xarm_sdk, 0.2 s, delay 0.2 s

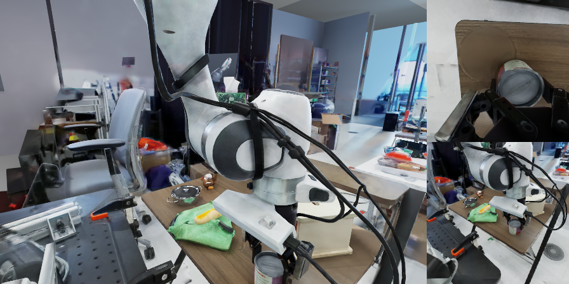R 558 -154 36, 0 0 -100, -17 99 0, 64. Camera 284 -402 387, 48 84 -24, 87 -50 0
arm.set_servo_cartesian([557.7, -154.1, 35.9, 179.9, 0.2, -170.2])
arm.set_gripper_position(658)

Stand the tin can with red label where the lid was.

arm.set_servo_cartesian([556.2, -154.0, 39.1, 179.9, 0.2, -170.2])
arm.set_gripper_position(846)
